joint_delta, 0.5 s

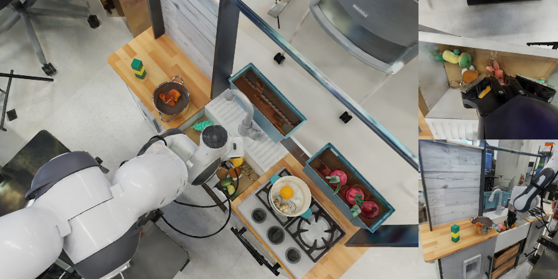R joints -20 78 8 -78 -19 160 1, 643 -122 -67, 7 -1 -100, 2 100 -1, 23. Camera 422 -280 1064, 22 19 -96, 66 -75 0

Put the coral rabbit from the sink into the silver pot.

R529261500275520465603478
